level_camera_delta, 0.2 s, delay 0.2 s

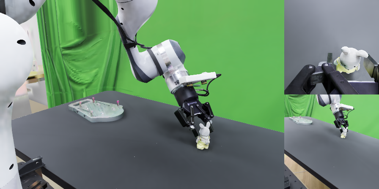R 204 358 719, 36 70 -61, -86 0 -51, 54. Camera 418, 0 30 95, 100 0 0

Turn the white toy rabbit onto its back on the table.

R498498498500500500446
